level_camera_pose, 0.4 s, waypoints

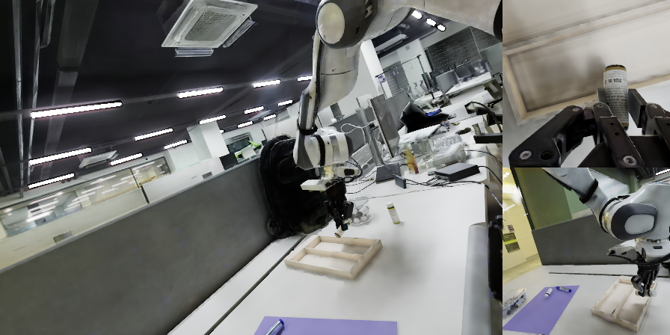R 197 352 859, -23 97 -7, -33 -1 94, 23. Camera 425, -2 5 100, 92 39 0
R549588465477597493467499594023

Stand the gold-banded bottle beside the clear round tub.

R563583470528595512460500592000
